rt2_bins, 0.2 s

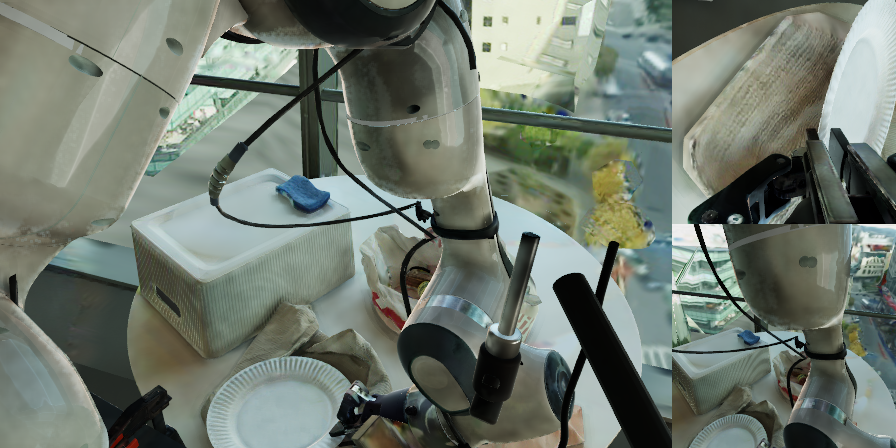R 360 -57 59, -1 72 -69, 4 69 72, 14. Camera -61 -297 714, 73 43 -53, 51 -86 0

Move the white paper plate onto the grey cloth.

0 128 129 128 128 128 128 201
